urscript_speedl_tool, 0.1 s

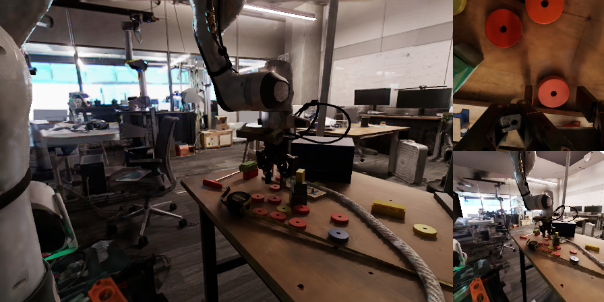R 142 249 655, -1 100 -1, -62 0 78, 48. Camera 269, 0 22 98, 100 2 0

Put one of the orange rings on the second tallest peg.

speedl(in_tool([0.000, 0.000, 0.000, 0.00, 0.00, 0.00]), a=5)
rq_move(106)
